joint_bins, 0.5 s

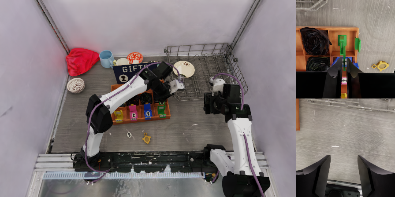R joints -6 52 55 -54 -9 -12, 224 -305 200, 63 10 -77, 17 -98 2, 48. L joints -50 119 113 -60 17 31, 283 -73 172, 4 -49 -87, -99 -11 2, 3. Camera -167 -5 978, 50 1 -87, -1 -100 -2

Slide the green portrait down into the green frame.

120 134 134 119 126 124 147 128 127 121 135 128 129 0
